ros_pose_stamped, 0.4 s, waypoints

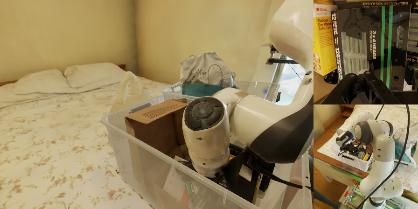R 318 413 16, 5 -40 -91, -18 90 -40, 48. Camera 176 765 449, 69 -59 -41, -66 -75 -2
pose: {position: {x: 0.3176, y: 0.4133, z: 0.0160}, orientation: {x: -0.092, y: 0.974, z: -0.207, w: 0.004}}
gripper: {position: 0.0477}

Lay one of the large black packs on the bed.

pose: {position: {x: 0.3228, y: 0.4045, z: 0.0399}, orientation: {x: -0.094, y: 0.969, z: -0.229, w: 0.014}}
gripper: {position: 0.0077}
